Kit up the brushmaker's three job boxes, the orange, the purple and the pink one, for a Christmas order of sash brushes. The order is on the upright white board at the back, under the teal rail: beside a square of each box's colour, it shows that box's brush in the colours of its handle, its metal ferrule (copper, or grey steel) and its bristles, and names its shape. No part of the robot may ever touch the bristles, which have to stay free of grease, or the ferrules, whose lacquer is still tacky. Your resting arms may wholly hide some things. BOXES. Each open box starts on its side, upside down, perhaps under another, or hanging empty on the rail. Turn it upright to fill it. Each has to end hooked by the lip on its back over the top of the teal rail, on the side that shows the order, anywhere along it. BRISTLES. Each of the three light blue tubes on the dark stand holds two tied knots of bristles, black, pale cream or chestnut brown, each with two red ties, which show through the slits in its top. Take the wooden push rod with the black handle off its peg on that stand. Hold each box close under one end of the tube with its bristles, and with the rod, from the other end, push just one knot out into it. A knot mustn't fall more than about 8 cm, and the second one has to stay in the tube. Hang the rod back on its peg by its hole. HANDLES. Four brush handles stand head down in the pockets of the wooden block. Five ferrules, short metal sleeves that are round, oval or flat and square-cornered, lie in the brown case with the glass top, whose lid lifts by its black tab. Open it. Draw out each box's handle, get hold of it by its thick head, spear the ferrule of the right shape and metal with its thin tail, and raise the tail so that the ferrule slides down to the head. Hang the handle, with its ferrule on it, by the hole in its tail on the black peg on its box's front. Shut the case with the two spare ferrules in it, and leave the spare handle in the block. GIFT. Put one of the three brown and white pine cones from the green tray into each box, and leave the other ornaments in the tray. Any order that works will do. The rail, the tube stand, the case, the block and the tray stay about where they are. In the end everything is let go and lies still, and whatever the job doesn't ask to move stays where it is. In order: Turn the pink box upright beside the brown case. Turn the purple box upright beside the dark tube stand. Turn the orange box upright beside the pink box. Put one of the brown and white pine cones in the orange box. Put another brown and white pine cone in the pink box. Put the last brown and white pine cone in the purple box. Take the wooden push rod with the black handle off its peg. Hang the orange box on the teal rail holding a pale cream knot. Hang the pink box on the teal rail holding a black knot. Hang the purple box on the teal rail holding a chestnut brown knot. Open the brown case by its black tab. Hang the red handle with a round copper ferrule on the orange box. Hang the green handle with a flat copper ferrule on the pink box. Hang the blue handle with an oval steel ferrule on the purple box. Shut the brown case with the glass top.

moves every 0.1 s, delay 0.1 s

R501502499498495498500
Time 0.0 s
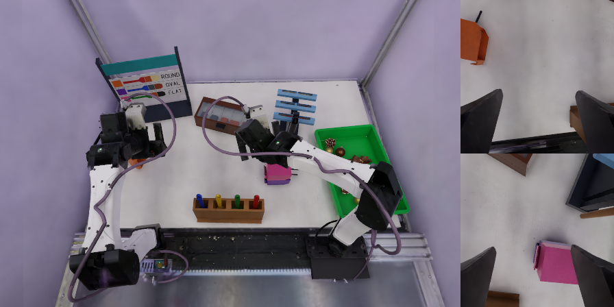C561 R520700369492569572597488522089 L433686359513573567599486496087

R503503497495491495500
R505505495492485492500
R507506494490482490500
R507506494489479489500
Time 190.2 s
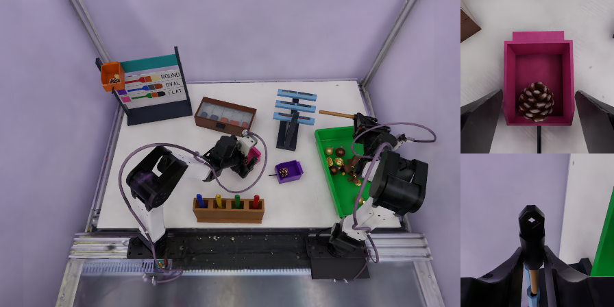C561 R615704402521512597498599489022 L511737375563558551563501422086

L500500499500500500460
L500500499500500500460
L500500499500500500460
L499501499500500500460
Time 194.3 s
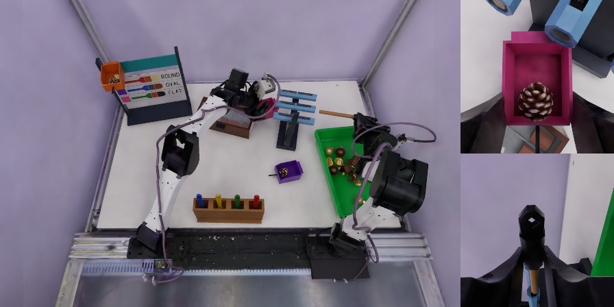C561 R615704402521511597498599489022 L529713418578557527531503405066

L502500494497501501490
L499501494497500501490
L499501495497500501490
L499501495497501501490
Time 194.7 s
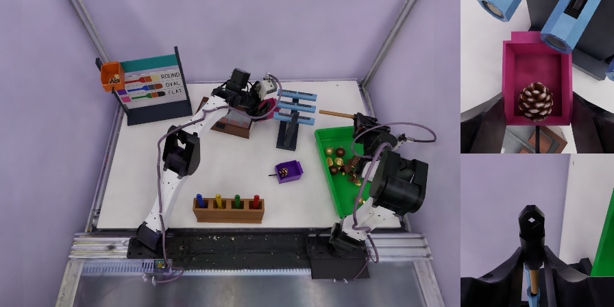C561 R615704402521511597498599489022 L530713418578557527531503405066

L500501495
L500500496
L501500497
L501501497
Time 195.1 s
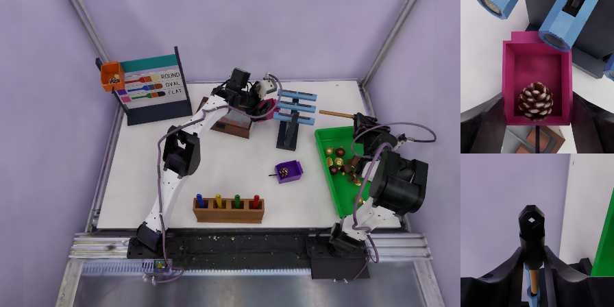C561 R615704402521511597498599489022 L529713417577558526531501405066

L501500498
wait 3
R499500502
R498499503
R497498504500499500490
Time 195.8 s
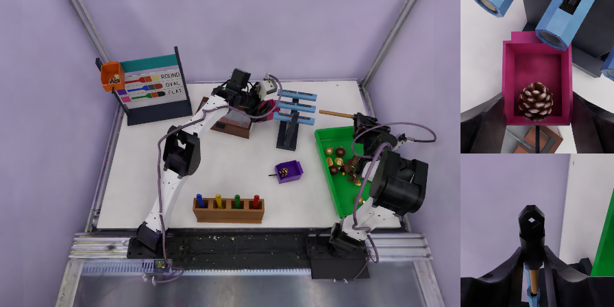C561 R615704402521511597498599489022 L529714416577559525530501405066

R497499505
R499501503
R499503502
R500505500
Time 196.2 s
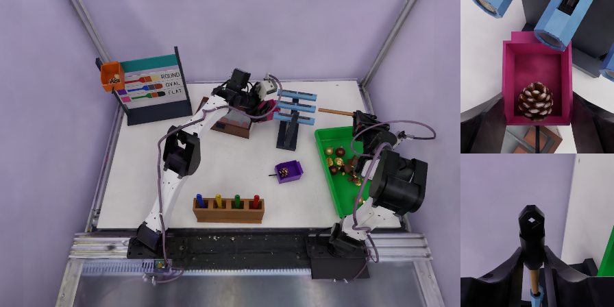C561 R614702404520510598499600491022 L529714416577558525530500405066

R500506500
R500506500
R500505500
R500505500
R500505500
R501504500
R501502500
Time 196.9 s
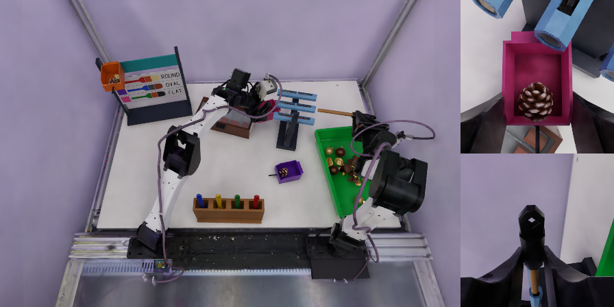C561 R614703404519511598498599489022 L529714416577558525530500405066

R501502500
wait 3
R498501501
R495501502
R494501502
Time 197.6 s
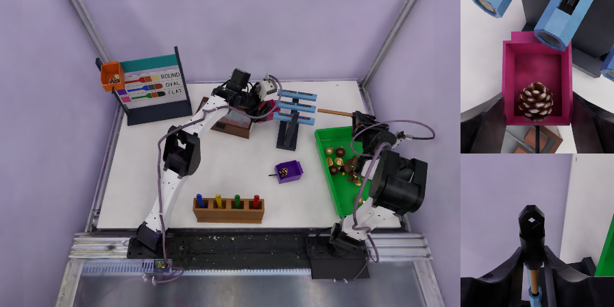C561 R613703404519511597498599489022 L529714416577558525530501405066

R493502502
R493502501
R494502501
R496502500
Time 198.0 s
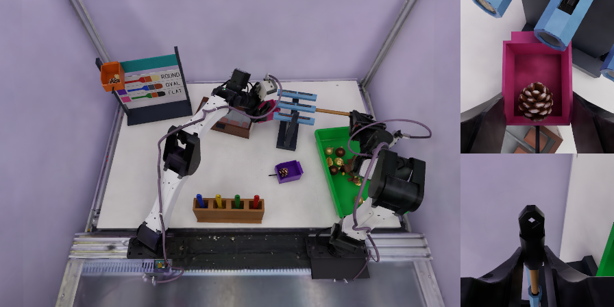C561 R611703405519511598499599489022 L529714416577558525530501405066

R499502499
R501502498
R500502498
R500502498
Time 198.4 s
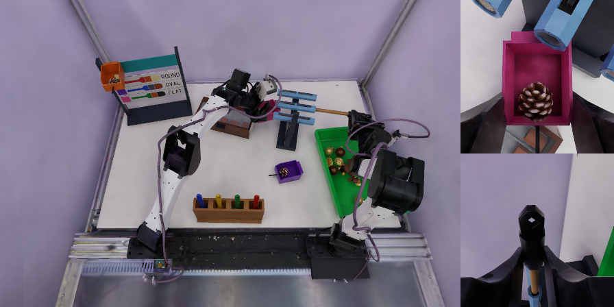C561 R610703405519511597499599489022 L529714416577558525530501405066

R500502498
R499502498
R499502498
R499502498
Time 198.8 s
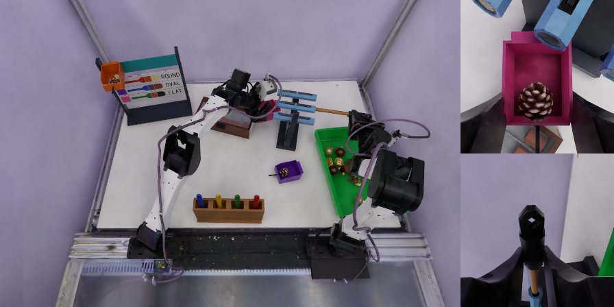C561 R610703405520511597498599489022 L529714416577558525530501405066

R499502499
hold
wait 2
R490501502
R481501504
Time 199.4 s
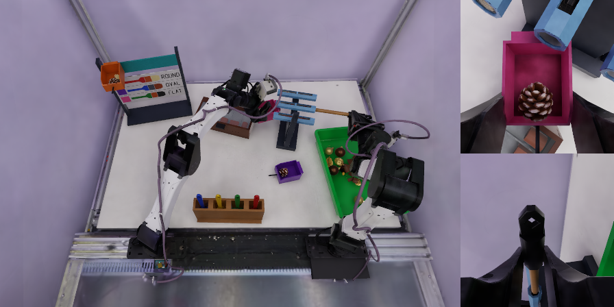C561 R610703405520511597498599489022 L529714416577558525530501405066

R473500506
R472499506
R474499505
R475499505
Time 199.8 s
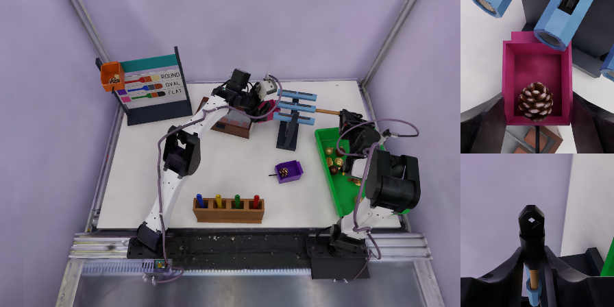C561 R601704407518511598498599489022 L529714416577558525530501405066

R484498503
R485498503
R488499502500502500490
R486498503
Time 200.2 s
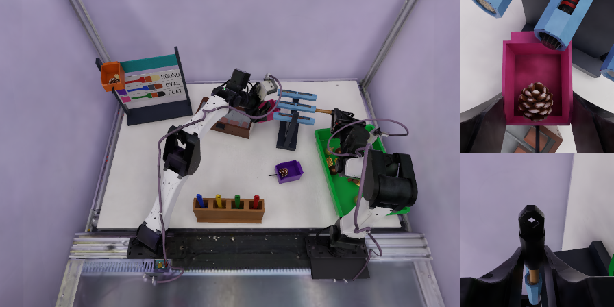C561 R594704408519511598498599489022 L529714416577558525530501405066

R490498502
R493499502
R494499502
R492499502
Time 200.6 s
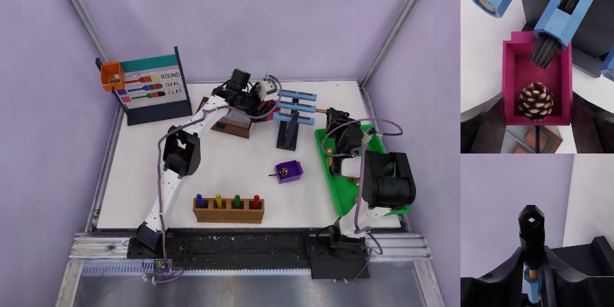C561 R591704408519511598498599489022 L529714416577558525530501405066

R491499503
R492499503
R492499503
R494499503
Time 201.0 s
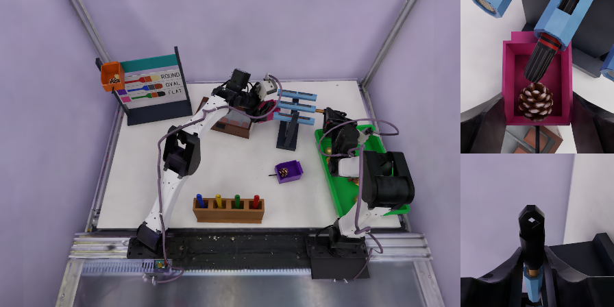C561 R588704409519511597498599489022 L529714416577558525530501405066

R497499503
R499499503
R500499503
R500499503
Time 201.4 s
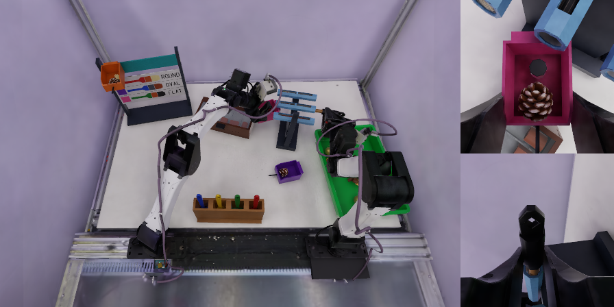C561 R587704409520511597497599489022 L529714416577558525530501405066

R500499503
R500499503
R500499503
R500499503
R500498502
R500498501
hold
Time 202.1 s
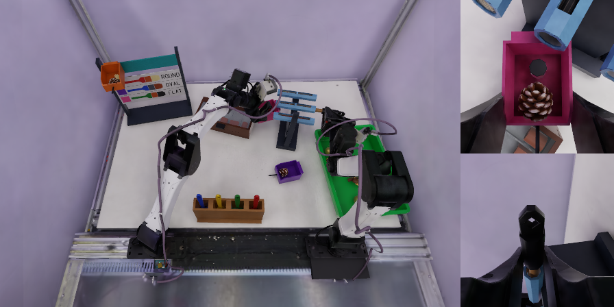C561 R587703409520511597497599489022 L529714416577558525530501405066

hold
hold
hold
R499498500
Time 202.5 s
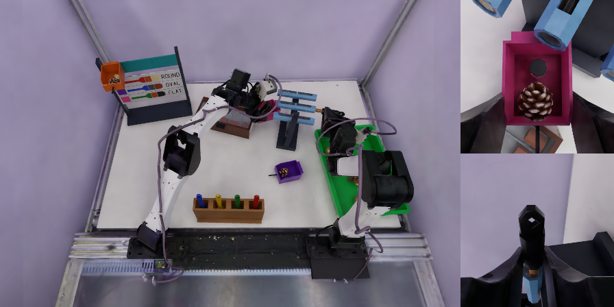C561 R587704409520512597497599489022 L529714416577558525530501405066

R500498500
R501498500 L487500504
R503498499 L473500507
R505498499 L461496508499495500490
R506498499 L452487511500491500490
R505498499 L461478511502491499490
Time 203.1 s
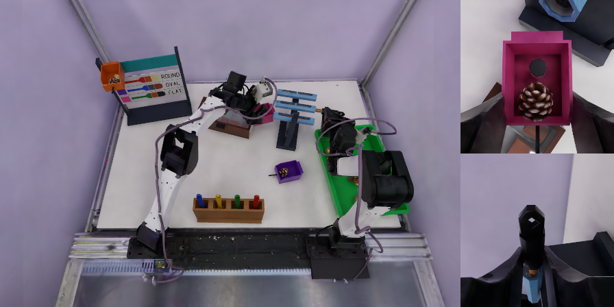C561 R587704409520512597497599488022 L523718416575562523532497405066

R504498499 L465469510503489499490
R504498499 L467469508503487499490
R504498499 L460475505500483501490
R503498499 L471482504500486501490
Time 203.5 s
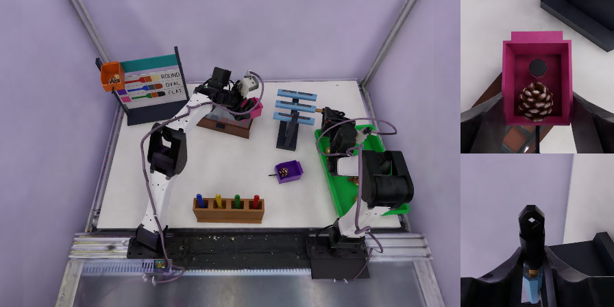C561 R587704409520512597497599488022 L511712417573561531540499408066

R503498499 L466480508500484500490
R501498499 L462480508500483500490
R500498499 L456480505498481501490
R500498499 L465481506500484501490
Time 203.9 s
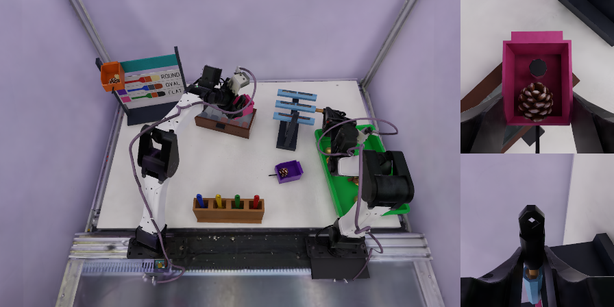C561 R588704409520512597497599489022 L502707417568563539551498414066

R500498499 L464478506500483500490
L463480502499483501490
L457481501498481501490
L463484503499483501490
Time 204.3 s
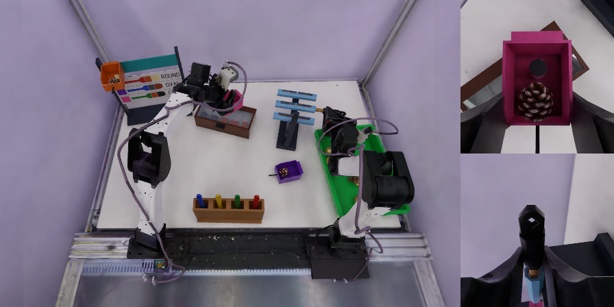C561 R588703409519511597497599489022 L492701417562563548562499422066

L461483501499483501490
L460485499498482501490
L455485497497480501490
L463488498497483500490
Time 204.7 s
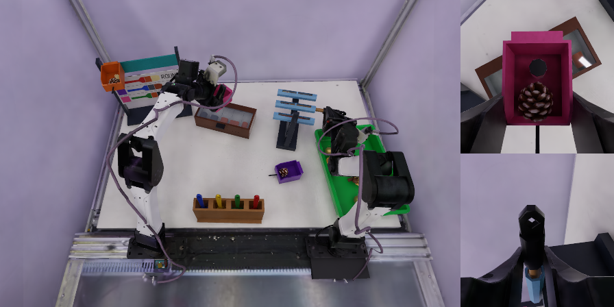C561 R588703409519511597497599489022 L482695417554562557572501431066

L461487498497483500490
L460487497497482500490
L455487495496480501490
L462491496496483501490
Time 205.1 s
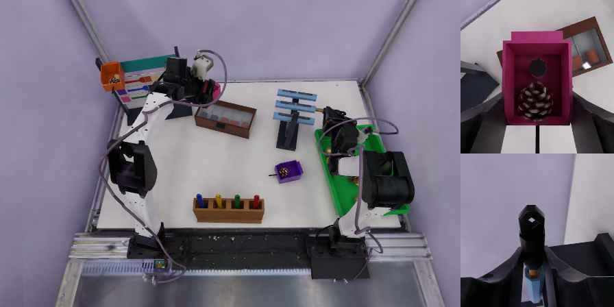C561 R588703409519511597498599489022 L471689417546562564581501442066

L461488496497483501490
L460488496497482500490
L454486495498480500490
L462489496498483500490
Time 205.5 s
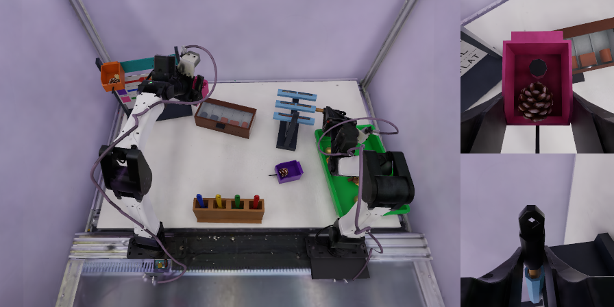C561 R588703409519511597498599489022 L461684416536562569588501453066

L461487496499483500490
L461487496498482500490
L456487495498480500490
L449483496499477500490
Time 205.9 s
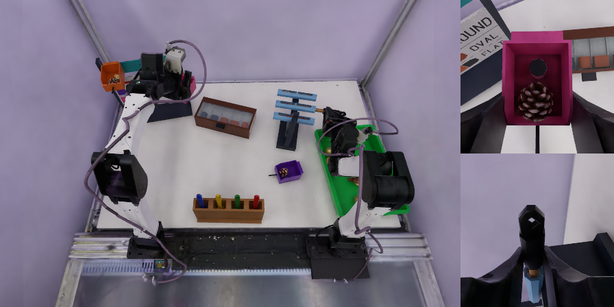C561 R588703409519511597498599489022 L451680415527562574594501466066

L448476497501477500490
L451473498502477500490
L451470500503477500490
L450471501503476500490
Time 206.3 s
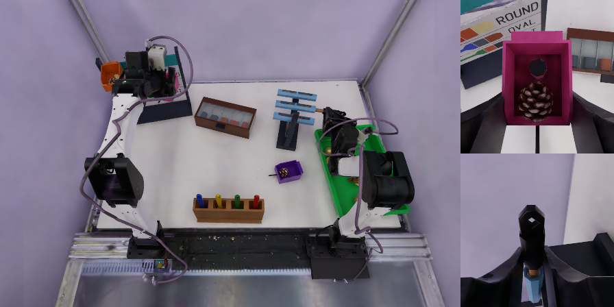C561 R588703409519511597498599489022 L437676414512562577599501484066

L455475501503478500490
L458478505503477500490
L464483508502479499490
L468486510502480499490
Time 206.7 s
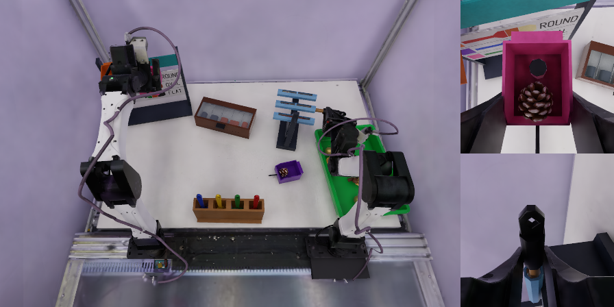C561 R588703409519511597498599489022 L425668414498559581600502501066

L473495511501483499490
L478507514498487499490
L483513516496490499490
L486510518497492500490
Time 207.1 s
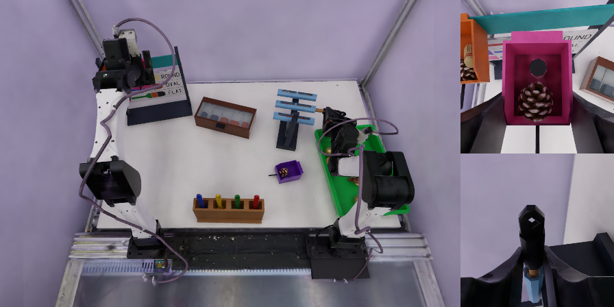C561 R588703409519511597498599489022 L420663416490556582599501512066

L487508517498493500490
L488507514498494500490
L488506514498494500490
L488507515498494500490
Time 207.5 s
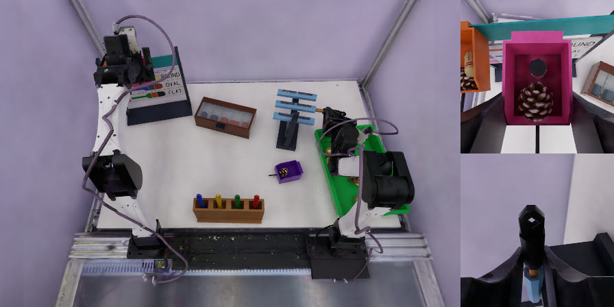C561 R588703409519511597498599489022 L419663419488556582599501514066

L489509513498494500490
L489510509498494500490
L490510506498494500490
L490508506498495500490
